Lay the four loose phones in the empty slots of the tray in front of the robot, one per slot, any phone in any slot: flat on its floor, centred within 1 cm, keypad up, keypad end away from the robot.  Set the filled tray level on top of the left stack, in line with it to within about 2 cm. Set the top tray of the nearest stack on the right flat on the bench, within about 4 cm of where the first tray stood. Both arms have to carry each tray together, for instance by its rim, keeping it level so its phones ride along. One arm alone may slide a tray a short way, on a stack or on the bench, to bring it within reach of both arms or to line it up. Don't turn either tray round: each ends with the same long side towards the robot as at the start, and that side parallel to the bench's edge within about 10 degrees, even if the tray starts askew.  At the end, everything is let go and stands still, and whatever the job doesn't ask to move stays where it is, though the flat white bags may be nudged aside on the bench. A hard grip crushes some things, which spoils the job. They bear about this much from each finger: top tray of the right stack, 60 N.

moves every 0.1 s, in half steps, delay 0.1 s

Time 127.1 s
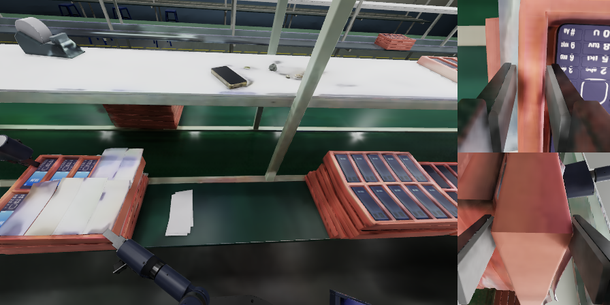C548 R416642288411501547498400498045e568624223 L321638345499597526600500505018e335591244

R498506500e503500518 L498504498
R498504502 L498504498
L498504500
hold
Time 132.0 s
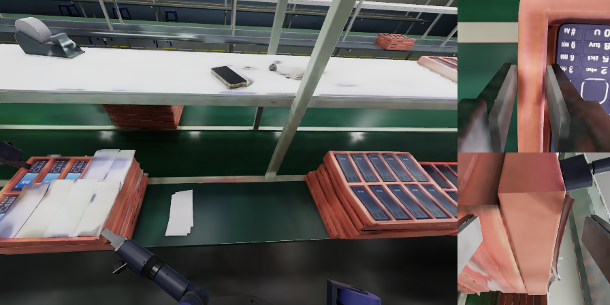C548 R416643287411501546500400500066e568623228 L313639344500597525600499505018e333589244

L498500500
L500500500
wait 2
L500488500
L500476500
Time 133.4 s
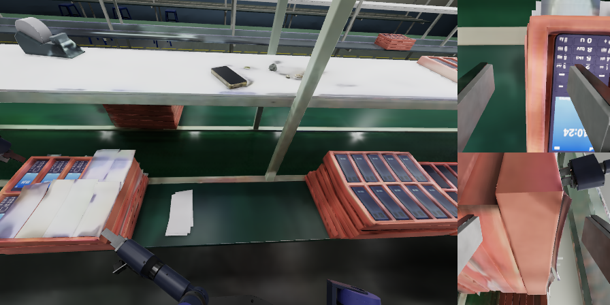C548 R416643287411501546500400500066e568623228 L311629344499597526600500505047e332585246

L500474500500500500517
L500470500
L500472502
L500480502
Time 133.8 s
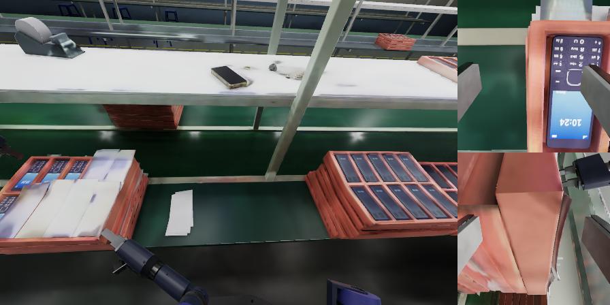C548 R416643287411501546500400500066e568623228 L311624344499597526600500505064e331583247

L500490500
hold
hold
hold
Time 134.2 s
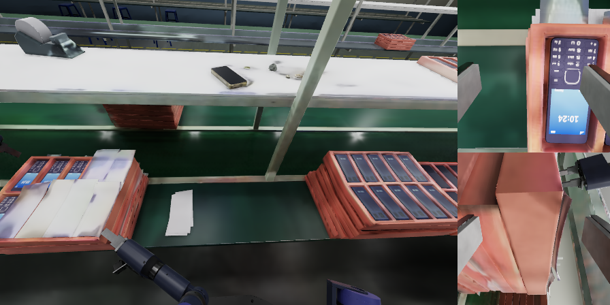C548 R416643287411501546500400500066e568623228 L311622344499597526600500505064e331582248

R508496508500502502500e504502502
R524480535500510506500e513506511
R548462571499518512500e523508519
R576446603497526520500e534512528
R605434628497534524500e546514535
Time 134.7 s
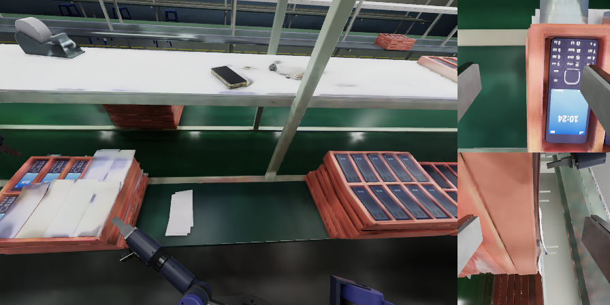C548 R423637298416495555506400500066e572624231 L311622344499597526600500505064e331582248

R636426644494542526500e556514541
R665424652492546528500e565514546
R691424650492550530500e573514548
R716432643490552527500e581510551
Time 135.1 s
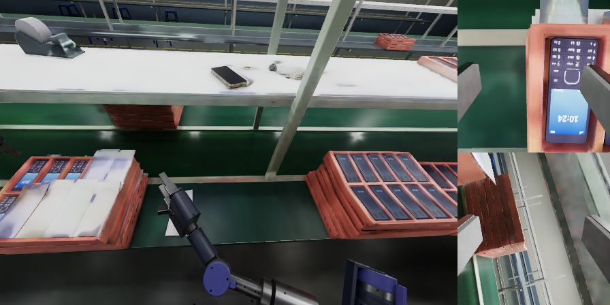C548 R454620329441483579527404499066e584627240 L311622344499597526600500505064e331582248

R733444630486552527500e589506551
R740456609482550525500e593502548
R736470582479548523500e596498544
R729480558479544521500e596492542
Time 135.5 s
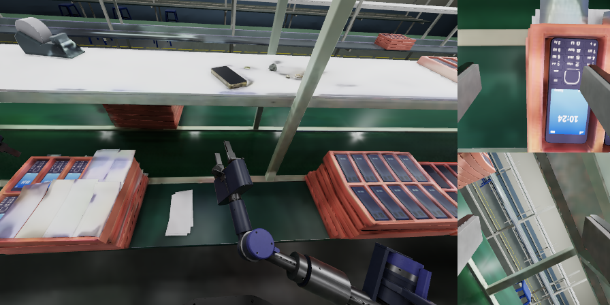C548 R504609354479485597545411496066e603628250 L311622344499597526600500505064e331582248

R712492535477538517500e596488538
R692498511475534513500e590484533
R669502494475530509500e584482529
R649506483478524507500e579480523
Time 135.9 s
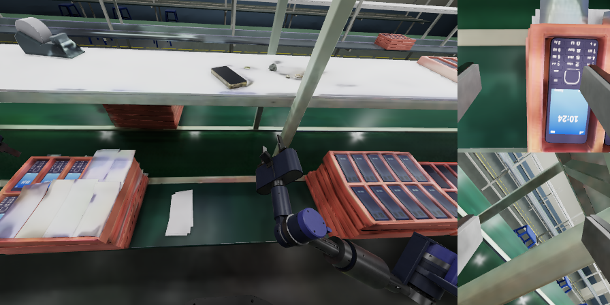C548 R543607360505500600553416497066e621627257 L311622344499597526600500505064e331582248

R624504473480518505500e571480516
R602506470482514501500e559482514
R576506470484510501500e547484511
R555504477488508499500e534488508
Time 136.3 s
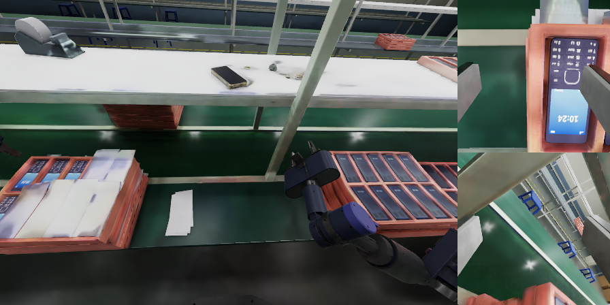C548 R573609354520518596556417503066e636622261 L311622344499597526600500505064e331582248

R531500486494504500500e520492503
R510500495e508498500
hold
hold
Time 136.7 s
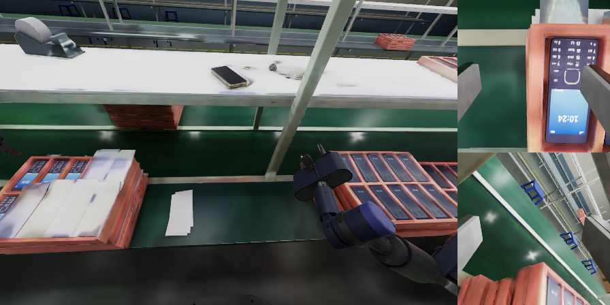C548 R578609352523521595556417505066e641621262 L311622344499597526600500505064e331582248

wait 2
R512500507498502500500e502498502
R540498528496510498500e504494506
R581496553492520494500e507490512
R624496572488530493500e511484517
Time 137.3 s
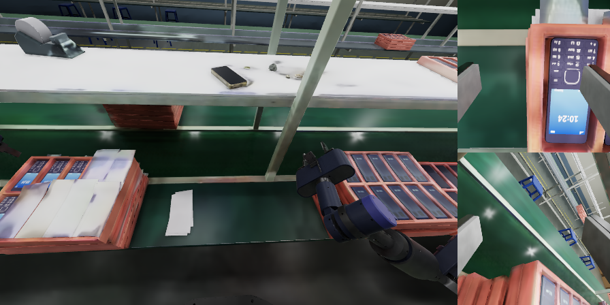C548 R584608356528523593555417504066e641620263 L311622344499597526600500505064e331582248

R660494580484538495500e517478523
R690492575478542499500e520472527
R718492567472546504500e524468528
R733498550469546510500e528462530
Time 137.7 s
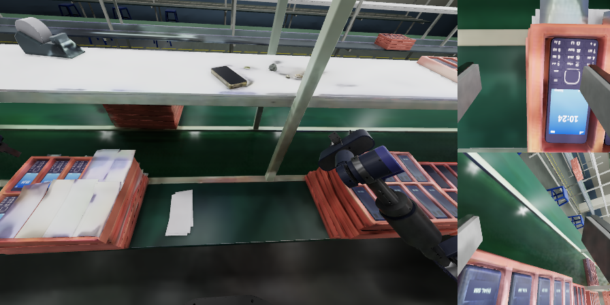C548 R621607372553535577554416501066e645615268 L311622344499597526600500505064e331582248

R737506528467544518500e532458530
R734512506464542528500e534454530
R713520485466536536500e536450528
R686528467469530544500e539448524
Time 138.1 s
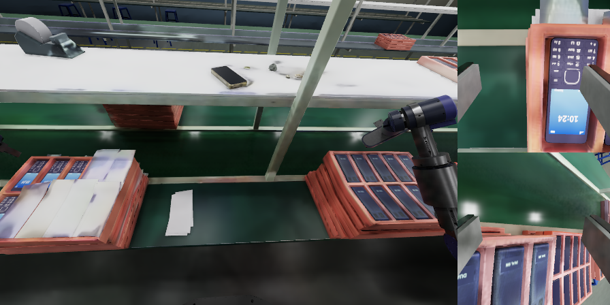C548 R671610376565561545567426504066e652606274 L311622344499597526600500505064e331582248

R653532459475524549500e539448522
R619532457481516553500e539448518
R587530459485508555500e539450514
R558526465491504554500e535452512
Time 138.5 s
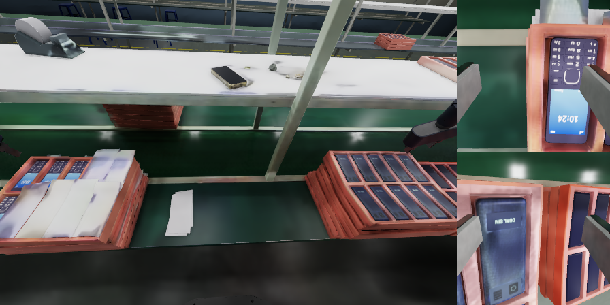C548 R702617368541588522590457505066e660595279 L311622344499597526600500505064e331582248

R536516472497500550500e534458508
R517510479501498544500e528464504
R507504488504498536500e524470501
R502500494504496526500e518478501
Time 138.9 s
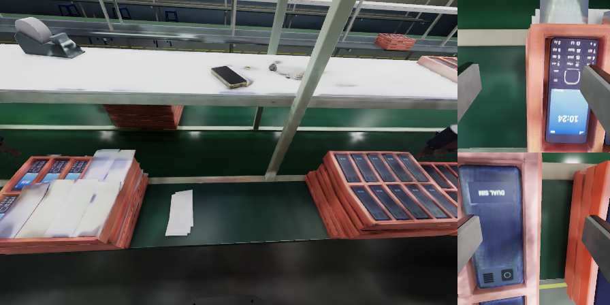C548 R708621362508598520599491506066e666587280 L311622344499597526600500505064e331582248

R500498496503498514500e510488501
Re502496500
hold
hold
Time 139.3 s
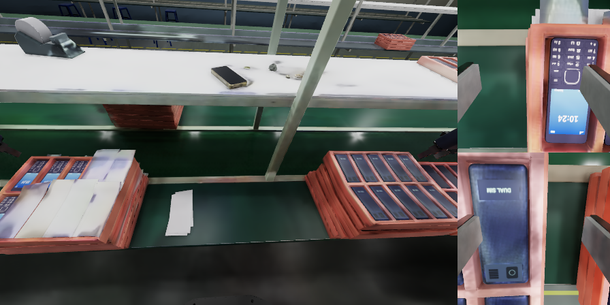C548 R708621362498598522600500507066e669584280 L311622344499597526600500505064e332583248

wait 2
L519504509502502502500e508508502
L576514531504506508500e531528518
L651524553505512514500e564552534
L717524563511518517500e592568542
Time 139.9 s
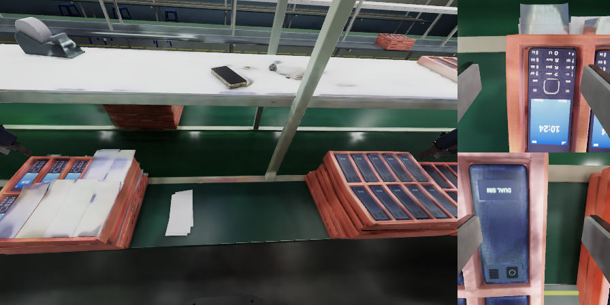C548 R708621362498598522600500507066e669584280 L323623349496596528600504502064e337587250

L773514558521520513500e614580539
L796494536528520506500e626580530
L800476508530520498500e631574520
L765460486531516490500e618562507
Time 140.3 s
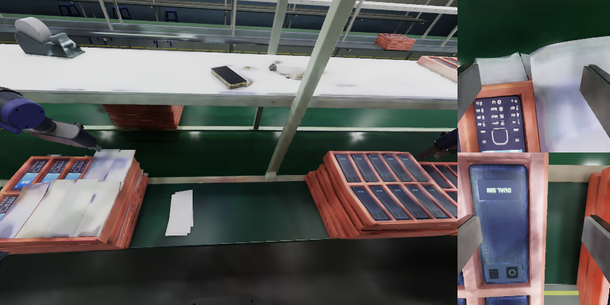C548 R708621362498598522600500507066e669584280 L380623359494589545599512491064e359602257

L708458474525512485500e596548500
L626468477517508489500e560528498
L547488489506502496500e522510497
L508498496
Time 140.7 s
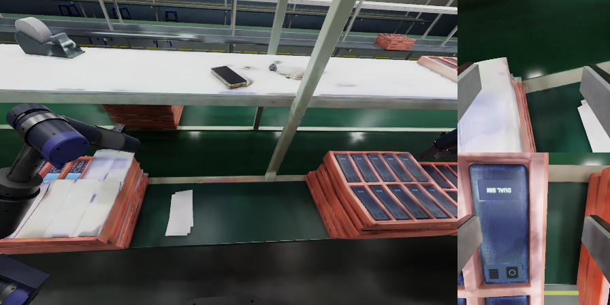C548 R708621362498598522600500507066e669584280 L417616355504581558599506485064e377611258

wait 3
L506502504e502500500
L521506517506502504500e512500503
L542510531511504511500e522502505
L568512542517506515500e533500510
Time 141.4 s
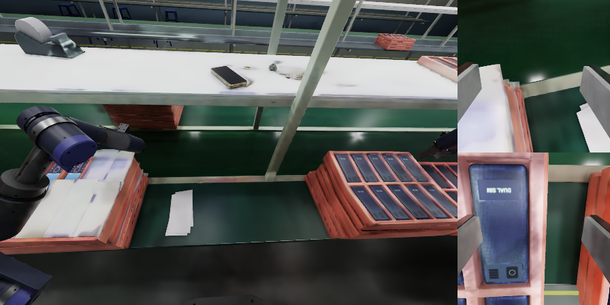C548 R708621362498598522600500507066e669584280 L420616357502579561598509485064e379611258

L591512550523510519500e545502511
L617508553529514524500e555502511
L647500549535520526500e563500512
L676490539542530529500e570500510
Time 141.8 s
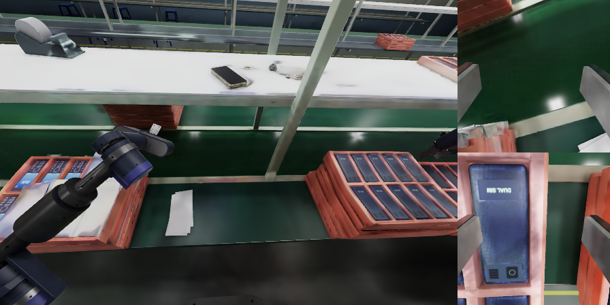C548 R708621362498598522600500507066e669584280 L442618368496566575594528480064e389611260

L707480518546538531500e574500506
L737476490550546533500e580496505
L765472458554554533500e582496501
L775480420554560533500e582494497
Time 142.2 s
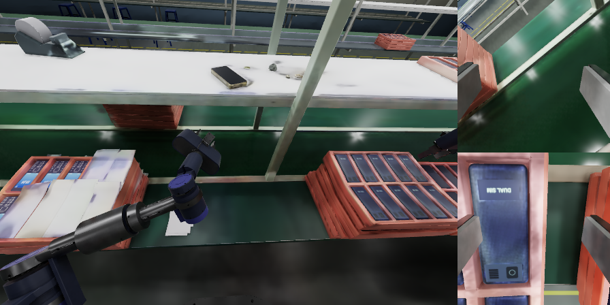C548 R708621362498598522600500507066e669584280 L482615371507540592579554471064e403611262

L782490381552564533500e582492495
L772504344550566535500e581492491
L751522317548568535500e575492486
L716540307542564533500e565492486
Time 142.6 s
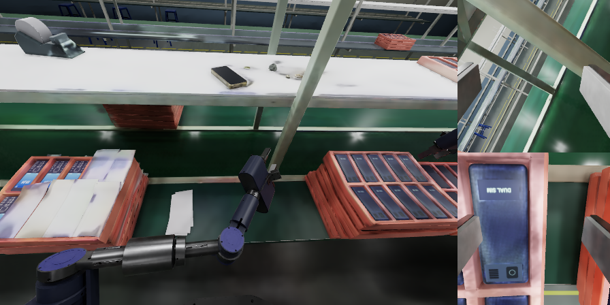C548 R708621362498598522600500507066e669584280 L549613342551507586541586469064e422609260

L680556308538560532500e559490485
L637560328534552528500e551492487
L599558354527540524500e541492488
L567548392519528517500e531494490
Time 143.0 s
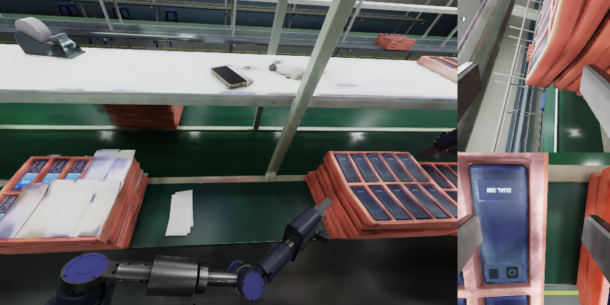C548 R708621362498598522600500507066e669584280 L584625303581502559510598484064e434608257

L536528438511518511500e516498493
L511510479504506504500e504500498
L502502496
hold
